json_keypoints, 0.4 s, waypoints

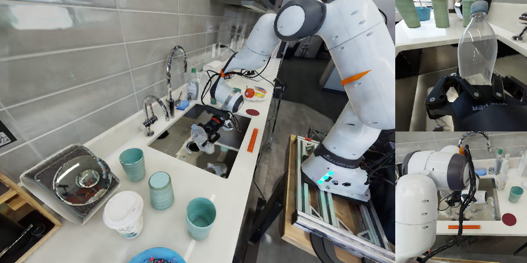R 535 66 157, 24 88 -41, 97 -26 1, 68. Camera 276 611 681, 35 -72 -60, -88 -48 5
{"arm": {"points": [506.3, -39.7, 206.0, 493.0, 77.3, 156.3, 577.6, 54.5, 157.3]}}

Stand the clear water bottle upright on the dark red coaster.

{"arm": {"points": [467.7, 6.8, 353.9, 467.9, 120.2, 307.5, 514.5, 106.8, 300.8]}}
